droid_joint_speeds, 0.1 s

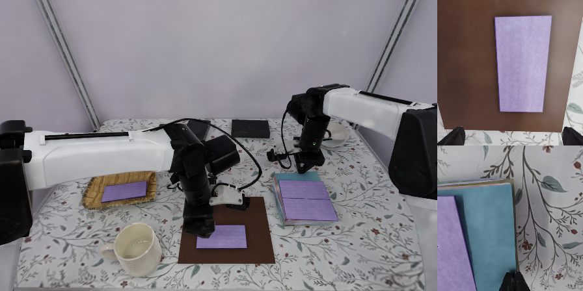R joints 19 129 114 -75 -1 -69, 408 -247 76, -1 0 -100, 100 -2 -1, 0. L joints -56 122 102 -64 3 31, 233 30 79, 3 -12 -99, -100 -3 -3, 84. Camera -81 -20 578, 77 4 -64, 4 -100 -1

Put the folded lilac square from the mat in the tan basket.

[0.00, 0.00, 0.00, 0.00, 0.00, 0.00, 1.00, -0.06, 0.33, 0.45, -0.19, 0.02, -0.05, 0.03]
